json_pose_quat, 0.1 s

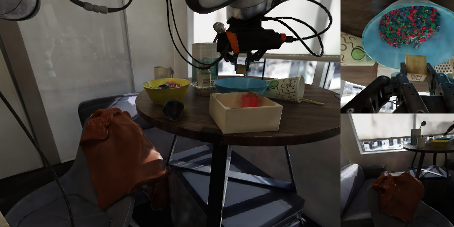R 687 -440 123, 59 14 -79, -27 96 -3, 31. Camera 67 -609 209, 75 56 -36, 58 -81 -5
{"arm": {"position": [0.687, -0.440, 0.123], "rotation": [0.320, -0.135, 0.937, 0.030], "gripper": 0.031}}

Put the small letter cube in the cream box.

{"arm": {"position": [0.631, -0.445, 0.121], "rotation": [0.291, -0.029, 0.956, 0.018], "gripper": 0.000}}
